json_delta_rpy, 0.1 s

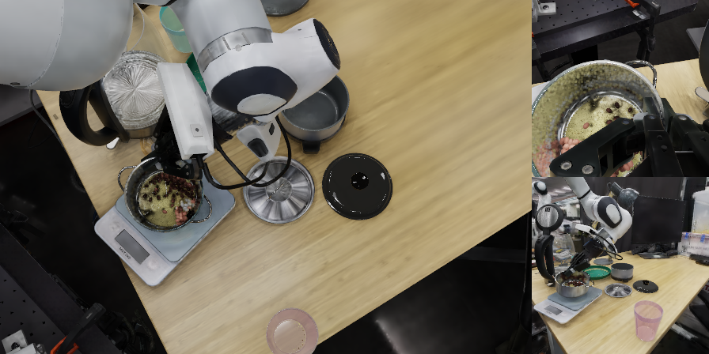R 428 -39 95, -67 39 -63, 49 87 2, 9. Camera 339 -367 861, 24 22 -94, 68 -73 0

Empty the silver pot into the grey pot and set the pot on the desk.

{"arm": {"grip": 0.00}}
